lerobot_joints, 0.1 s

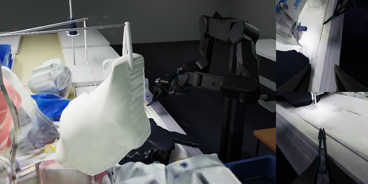R joints 5 22 6 -85 -12 37 11, 376 -187 30, 67 59 -45, 67 -75 0, 17. L joints 27 -47 -43 108 37 -38 -39, 367 123 191, 30 -67 -68, -95 -16 -26, 44. Camera 1052 1840 859, -25 -91 -34, -96 27 0
{"right_j1.pos": 5.3, "right_j2.pos": 22.3, "right_j3.pos": 5.8, "right_j4.pos": -84.8, "right_j5.pos": -12.3, "right_j6.pos": 37.4, "right_j7.pos": 11.3, "right_grip.pos": 17, "left_j1.pos": 27.0, "left_j2.pos": -47.5, "left_j3.pos": -42.7, "left_j4.pos": 108.1, "left_j5.pos": 36.6, "left_j6.pos": -38.5, "left_j7.pos": -38.9, "left_grip.pos": 44}

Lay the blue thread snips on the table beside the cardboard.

{"right_j1.pos": 3.8, "right_j2.pos": 23.7, "right_j3.pos": 7.2, "right_j4.pos": -88.0, "right_j5.pos": -11.5, "right_j6.pos": 39.3, "right_j7.pos": 10.9, "right_grip.pos": 0, "left_j1.pos": 27.5, "left_j2.pos": -46.0, "left_j3.pos": -43.3, "left_j4.pos": 108.0, "left_j5.pos": 35.2, "left_j6.pos": -38.9, "left_j7.pos": -39.0, "left_grip.pos": 45}
